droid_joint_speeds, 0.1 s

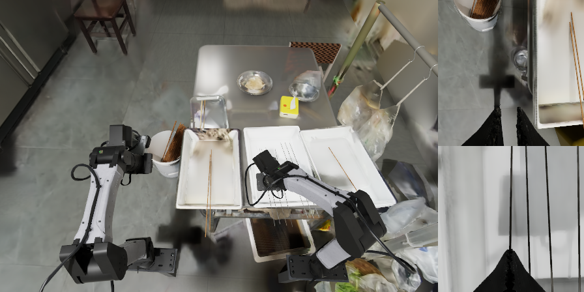R joints 36 95 61 -41 12 29, 298 -137 68, 33 -2 -94, 7 -100 4, 2. L joints 7 72 73 -67 11 4, 281 315 215, 40 -14 -90, -2 -99 15, 18. Camera -105 41 951, 55 3 -84, 5 -100 0

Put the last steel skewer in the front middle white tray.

[0.02, 0.05, -0.08, 0.13, 0.03, 0.00, 1.00, 0.00, 0.00, 0.00, 0.00, 0.00, 0.00, 0.81]
